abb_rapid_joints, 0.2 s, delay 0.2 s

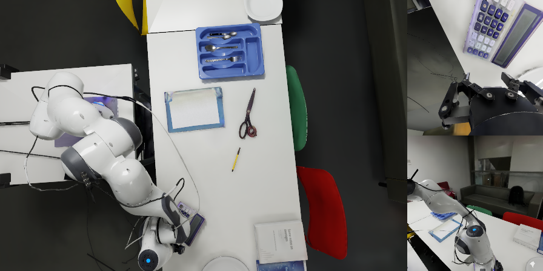R joints -26 50 -38 -100 49 150 14, 341 -633 77, 8 -27 -96, 97 -22 14, 87. Camera 511 -181 1136, 1 6 -100, 100 -5 1
MoveAbsJ [-25.5,49.8,-37.9,-100.0,48.7,149.8,14.1], vmax, fine, tool0;
g_MoveTo 87.0;

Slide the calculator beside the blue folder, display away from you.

MoveAbsJ [-22.8,61.7,-47.2,-85.7,41.4,133.1,44.6], vmax, fine, tool0;
